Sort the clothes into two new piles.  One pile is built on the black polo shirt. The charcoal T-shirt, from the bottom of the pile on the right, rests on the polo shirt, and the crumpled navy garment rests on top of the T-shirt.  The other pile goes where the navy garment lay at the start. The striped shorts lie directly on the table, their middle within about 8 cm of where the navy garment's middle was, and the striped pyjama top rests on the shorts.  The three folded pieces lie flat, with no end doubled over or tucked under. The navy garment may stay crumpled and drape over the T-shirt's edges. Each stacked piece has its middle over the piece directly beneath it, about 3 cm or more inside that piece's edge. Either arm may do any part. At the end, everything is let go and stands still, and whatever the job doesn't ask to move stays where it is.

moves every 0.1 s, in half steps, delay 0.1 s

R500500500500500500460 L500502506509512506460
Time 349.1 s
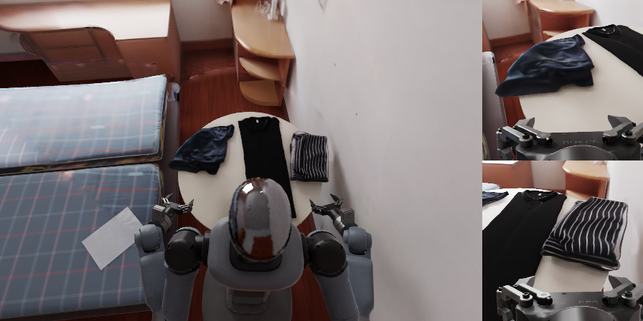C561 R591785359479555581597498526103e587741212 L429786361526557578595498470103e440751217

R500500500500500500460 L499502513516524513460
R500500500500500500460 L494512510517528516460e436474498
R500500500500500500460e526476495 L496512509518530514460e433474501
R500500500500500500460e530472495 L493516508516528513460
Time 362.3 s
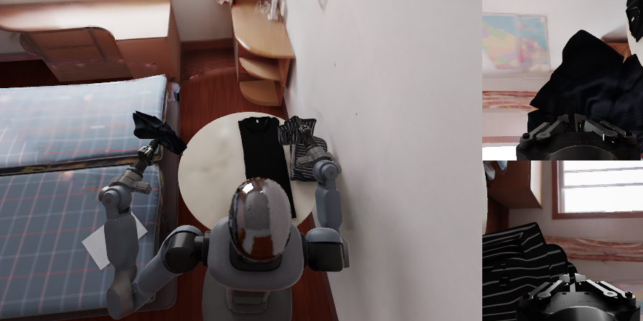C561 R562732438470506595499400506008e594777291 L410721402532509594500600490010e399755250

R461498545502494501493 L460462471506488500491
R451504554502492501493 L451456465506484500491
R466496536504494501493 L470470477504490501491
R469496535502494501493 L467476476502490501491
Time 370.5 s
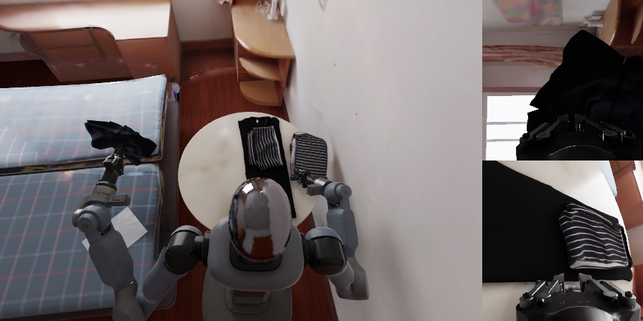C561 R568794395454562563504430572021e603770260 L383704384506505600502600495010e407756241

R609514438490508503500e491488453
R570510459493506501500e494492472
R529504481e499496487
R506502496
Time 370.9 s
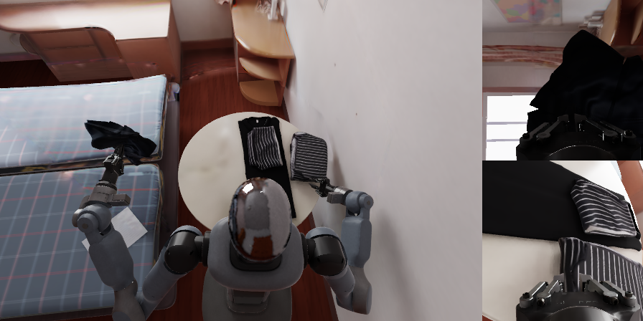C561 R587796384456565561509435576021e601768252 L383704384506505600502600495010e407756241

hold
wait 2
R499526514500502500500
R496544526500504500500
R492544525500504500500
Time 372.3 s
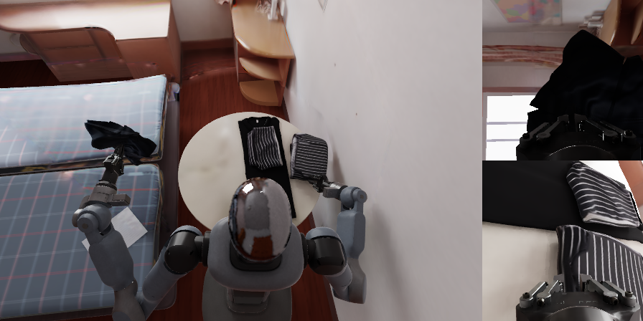C561 R587805395457565562511435575021e600771260 L383704384506505600502600495010e407756241

R503504508
R503504508
R503504510500500500479
R503502508500500500479
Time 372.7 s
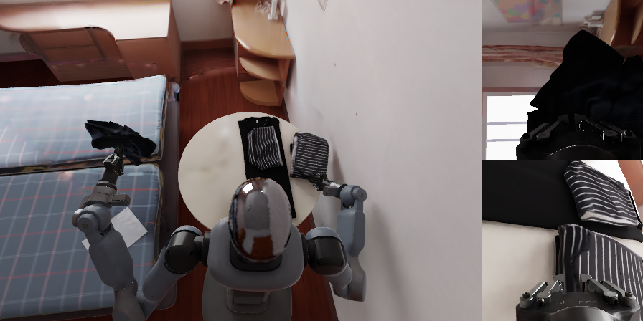C561 R588805397457565563511435575017e601771262 L383704384506505600502600495010e407756241

R502502505500500500487
R501500503500500500491
R500502500500500500491
R500502500500500500491
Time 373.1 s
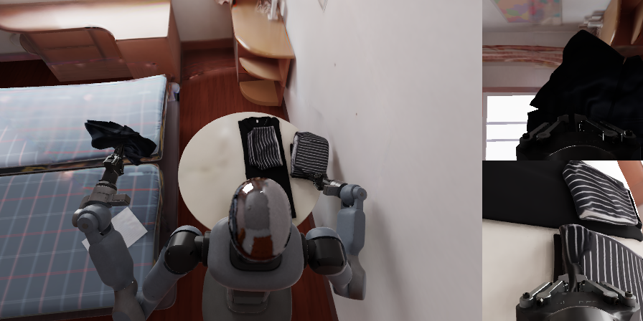C561 R588806397457565563511435575010e601772263 L383704384506505600502600495010e407756241

R502456512514500497491
R504410523528500494491
R504382527535500494491
R502384527535500494491
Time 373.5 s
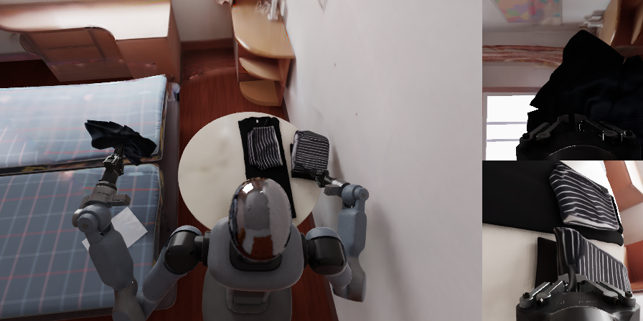C561 R589794401459558570509426567010e600772261 L383704384506505600502600495010e407756241

R502384527536500495491
R500386526535500494491
R500386532533500494491
R498382538533500494491
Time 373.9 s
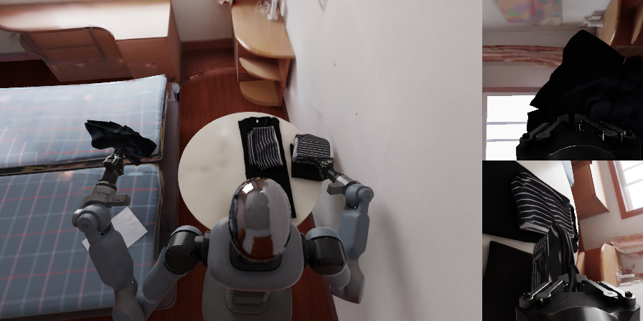C561 R589772406461541582507412547010e599773262 L383704384506505600502600495010e407756241

R494384543530500495491
R493388545527500496491
R491388548527500496491
R493390551526500495491
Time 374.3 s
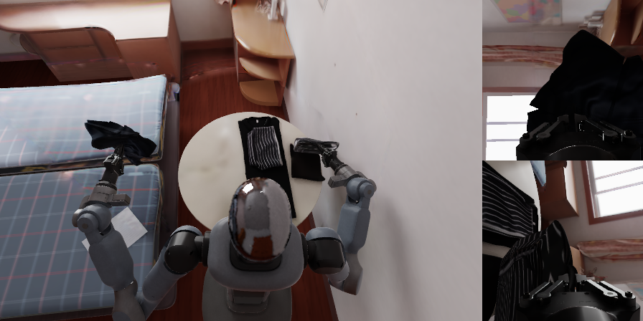C561 R589749415462525589504404529010e599774270 L383704384506505600502600495010e407756241

R491388550526498495491
R494388552525500497491
R494392552525500497491
R493392551525500497491
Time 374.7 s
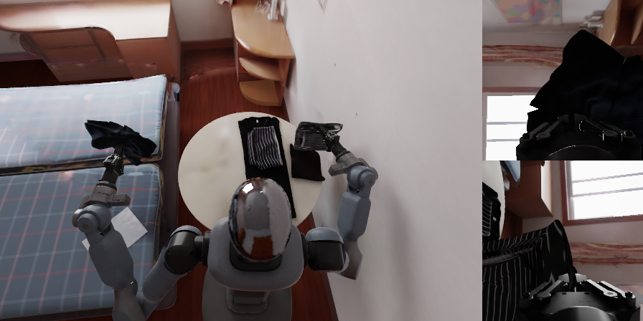C561 R587728425462511592501401512010e601774283 L383704384506505600502600495010e407756241

R496434531516500498491
R498476510507500499491
hold
hold
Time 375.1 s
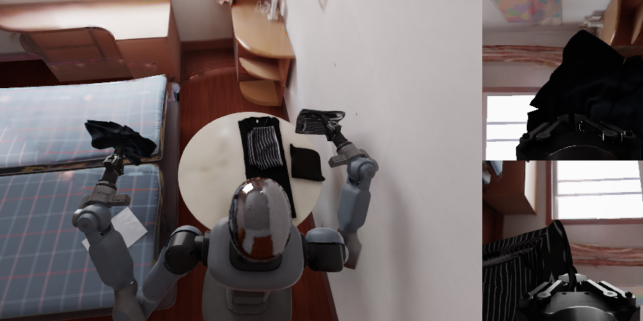C561 R587717431462503593499400503010e602773291 L383704384506505600502600495010e407756241

hold
hold
hold
R494498504499498502491e500500504
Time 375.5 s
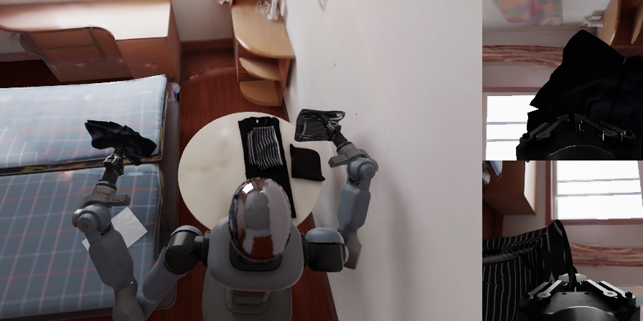C561 R587717431462503593499400503010e602773292 L383704384506505600502600495010e407756241

R481500516500496506491e497500514
R459504533501492513491e490502526
R436508548501488518491e483502538
R413510562499484523491e477502551
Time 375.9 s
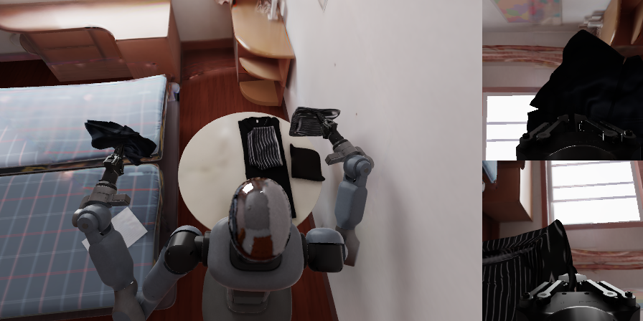C561 R580717435458500591505400502010e601773295 L383704384506505600502600495010e407756241

R389508572499480525491e474498565
R365510580498478527492e468494574
R345512580498476527491e466490581
R323512578497474523492e461484588
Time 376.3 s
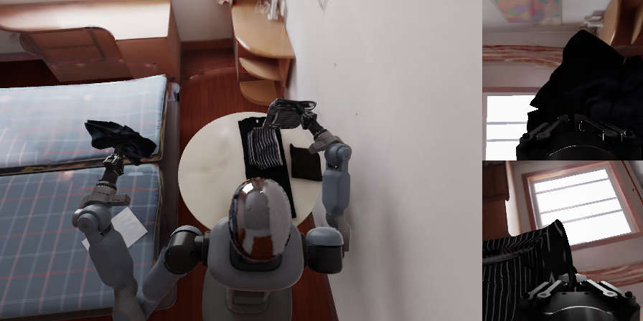C561 R556719449446491584523403504010e595772308 L383704384506505600502600495010e407756241

R304514575494474519491e458476593
R291514565494476515492e455466596
R285518554494476509492e453460595
R285522541497478503492e453450595
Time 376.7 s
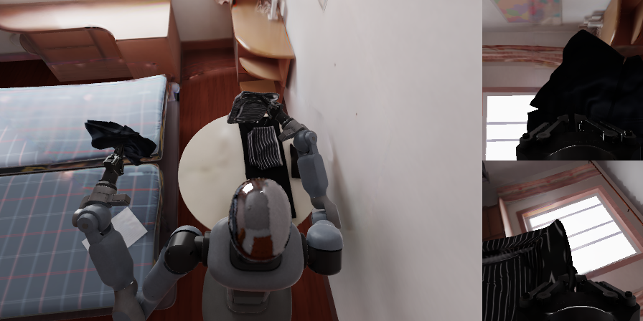C561 R515721463434485574534406511009e587767326 L383704384506505600502600495010e407756241

R294526532499482497492e453442591
R307534524500484489492e453438587
R328538520504488484492e452432582
R353536519507492481492e453428574
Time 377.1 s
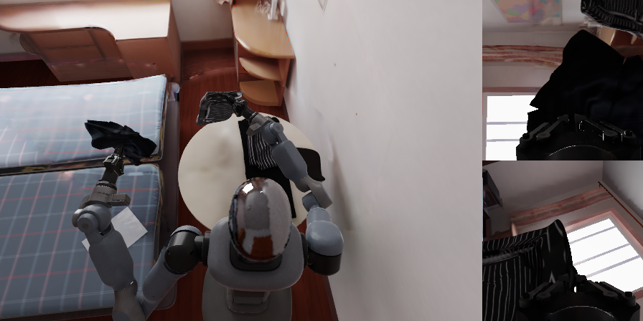C561 R474726468424487564529406515009e577756344 L383704384506505600502600495010e407756241

R378536520511496478492e457428565
R405528522513498477492e460428557
R431522526515502478492e464432546
R454514529517504479492e467438539
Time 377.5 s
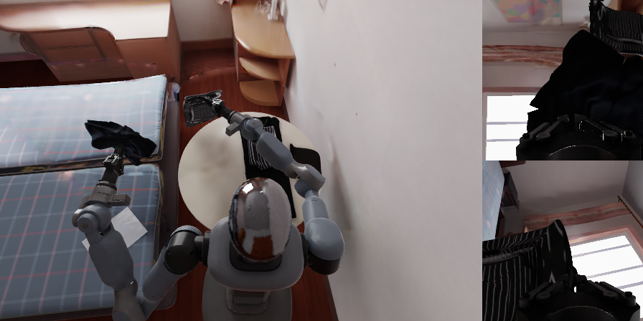C561 R449732471421493560515401508009e568742356 L383704384506505600502600495010e407756241

R467508528518502481492e473446530
R481500527514502486492e478454523
R491498522511504489492e485466516
R499496514507504492492e492480510
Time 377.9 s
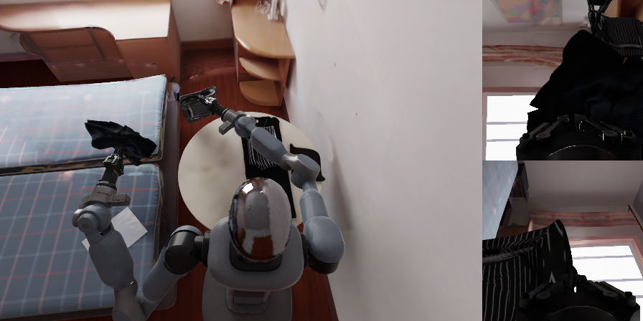C561 R442734475421495561504400497009e563732362 L383704384506505600502600495010e407756241

R500496506e496490505
R500498504
R500498504
R503496503
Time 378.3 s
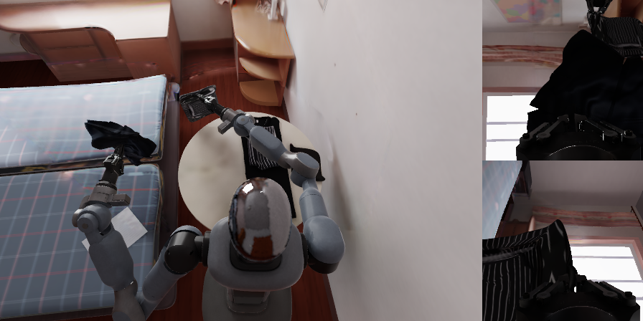C561 R442734476421496561501400494009e562730363 L383704384506505600502600495010e407756241

R501496503
R501496503
hold
hold
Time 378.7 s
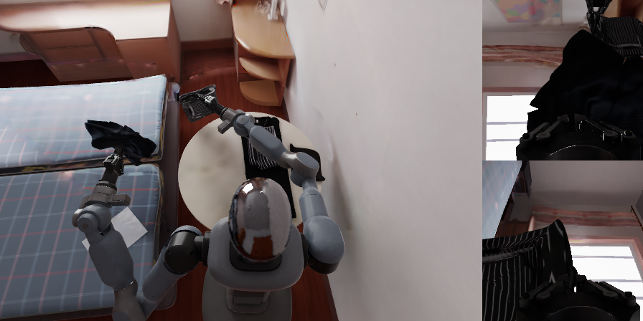C561 R442733477421496561501400494009e562730363 L383704384506505600502600495010e407756241

hold
R503516475497504501492
R506530448496508500492
R499542426492506499492
